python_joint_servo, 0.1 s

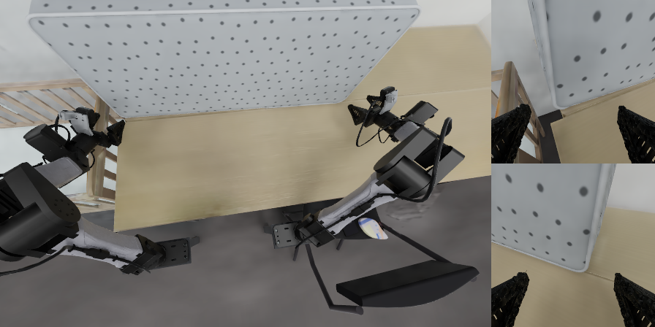R joints -52 127 86 -7 -65 -44, 431 -543 98, 89 33 -32, 35 -94 -2, 94. L joints 32 112 55 26 52 24, 457 367 90, 86 -40 -32, -41 -91 3, 94. Camera 53 -5 711, 29 -11 -95, -14 -99 7
right.servo_j([-0.904, 2.209, 1.499, -0.128, -1.137, -0.774])
right.gripper.move(0.094)
left.servo_j([0.553, 1.954, 0.958, 0.451, 0.900, 0.411])
left.gripper.move(0.094)

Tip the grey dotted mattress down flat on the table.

right.servo_j([-0.886, 2.268, 1.554, -0.071, -1.207, -0.736])
left.servo_j([0.547, 2.002, 1.006, 0.518, 0.953, 0.388])
